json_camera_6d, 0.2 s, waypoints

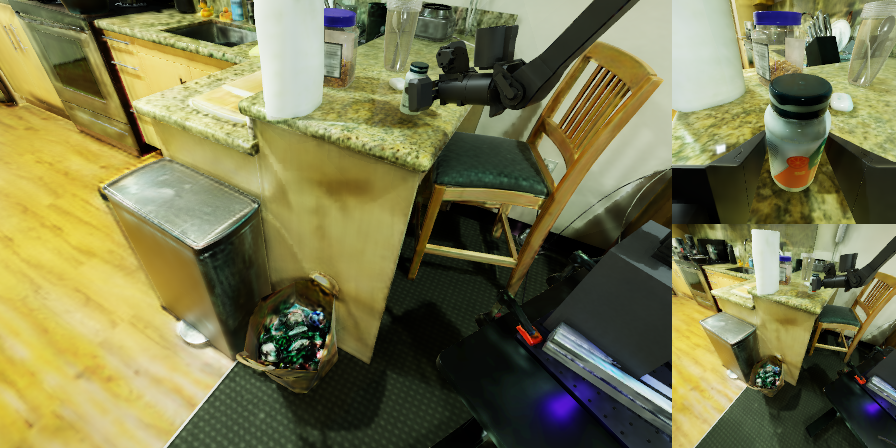R 184 -307 737, -58 -33 75, 81 -36 46, 47. Camera 329, 5 -74 -67
{"arm": {"position": [0.184, -0.307, 0.737], "rotation": [-0.118, -0.873, -0.473, 0.809, -0.361, 0.464], "gripper": 0.047}}

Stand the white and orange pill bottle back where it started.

{"arm": {"position": [0.184, -0.304, 0.739], "rotation": [-0.119, -0.874, -0.471, 0.810, -0.359, 0.463], "gripper": 0.036}}
